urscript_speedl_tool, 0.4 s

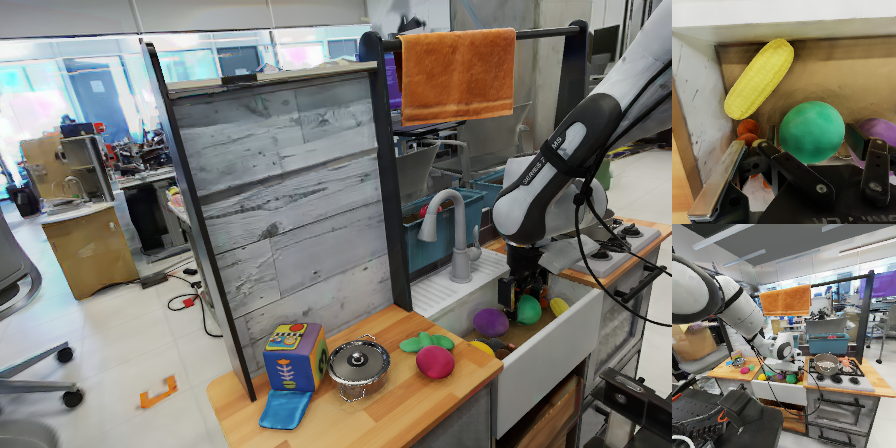R 343 497 668, 0 100 -1, -85 0 -52, 79. Camera 538, -5 33 94, 99 14 0

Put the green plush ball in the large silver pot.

speedl(in_tool([0.002, 0.001, -0.001, 0.00, 0.01, -0.01]), a=5)
rq_move(144)
